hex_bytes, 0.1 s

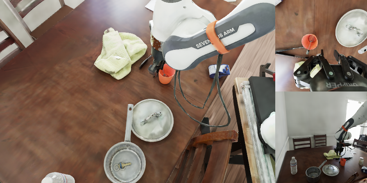R 83 654 432, 0 100 -1, -54 -1 -84, 40. Camera 825, 0 89 46, 100 0 0

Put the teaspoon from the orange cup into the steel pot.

7CE7797FF7FB7F784F8CA
